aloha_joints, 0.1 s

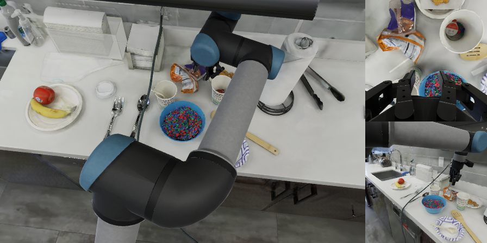R joints -205 -55 61 -93 -80 19, 730 -146 200, 3 18 -98, -69 -70 -15, 40. Camera 142 -74 950, 46 0 -89, 0 -100 0
[-3.580, -0.957, 1.056, -1.620, -1.395, 0.328, 0.47]

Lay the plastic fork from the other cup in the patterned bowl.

[-3.499, -1.017, 1.105, -1.528, -1.280, 0.623, 0.47]
